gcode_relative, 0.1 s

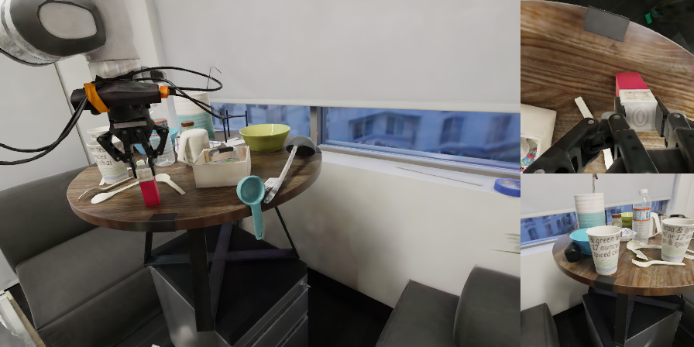R 348 -86 81, 1 0 -100, -77 63 -1, 31. Camera 82 -606 271, 73 57 -38, 59 -81 -7

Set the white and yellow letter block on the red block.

G91 G1 X-0.1 Y-0.3 Z0.1 A0.0 B0.0 C0.0 S0.0
